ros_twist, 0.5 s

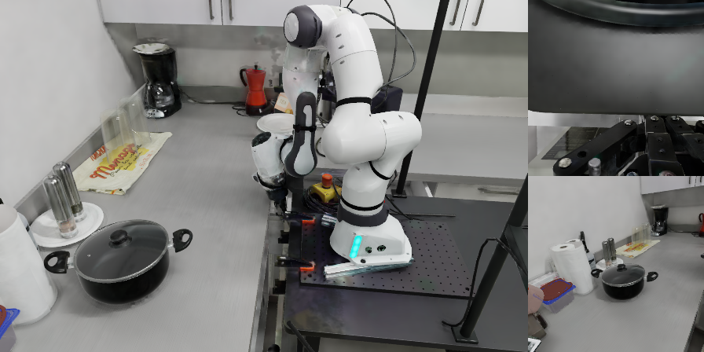R 205 -236 -47, -26 -2 -97, 1 100 -2, 0. Camera 181 862 844, 8 -84 -54, -100 -9 0

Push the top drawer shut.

twist: {linear: {x: -0.023, y: -0.178, z: -0.007}, angular: {x: -0.17, y: 0.08, z: -0.01}}
gripper: {position: 0.000}
